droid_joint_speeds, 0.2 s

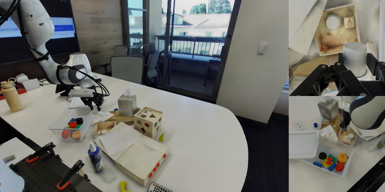R joints 28 26 -13 -133 3 164 -6, 522 128 194, 10 -5 -99, -32 94 -8, 44. Camera 8 -525 666, 77 45 -45, 50 -87 -1

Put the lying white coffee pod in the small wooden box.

[-0.19, 0.43, 0.05, 0.25, 0.01, 0.14, -0.29, 0.95]
